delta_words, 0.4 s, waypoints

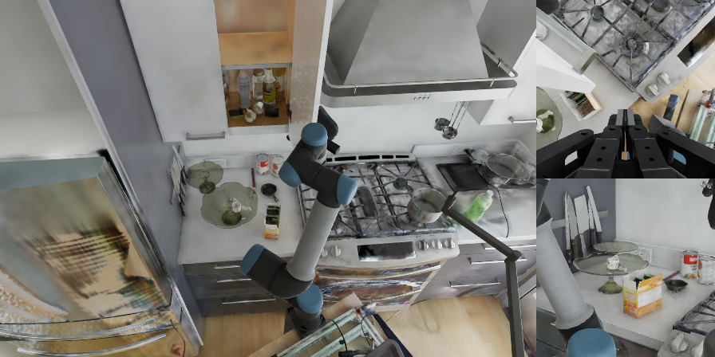R 176 902 842, 14 95 29, 75 9 -66, 1. Camera 1503, 0 74 68, 100 0 0

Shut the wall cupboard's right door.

R right 62 down 7 away 55 ccw 8 tipleft 25 close 1
